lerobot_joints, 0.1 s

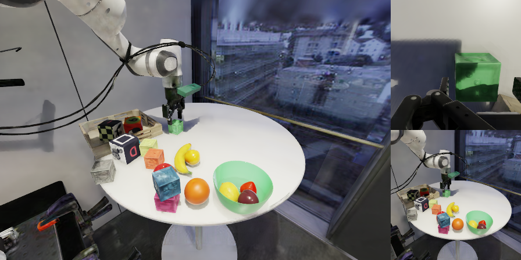R joints 3 38 12 -91 -9 127 -87, 671 160 60, -2 -1 -100, -96 -29 2, 79. Camera 255 -418 399, 60 63 -48, 72 -69 -1
{"j1.pos": 3.4, "j2.pos": 38.0, "j3.pos": 12.2, "j4.pos": -91.3, "j5.pos": -9.3, "j6.pos": 127.3, "j7.pos": -86.7, "grip.pos": 90}

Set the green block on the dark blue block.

{"j1.pos": 3.8, "j2.pos": 40.6, "j3.pos": 11.7, "j4.pos": -91.8, "j5.pos": -9.7, "j6.pos": 131.4, "j7.pos": -85.8, "grip.pos": 86}
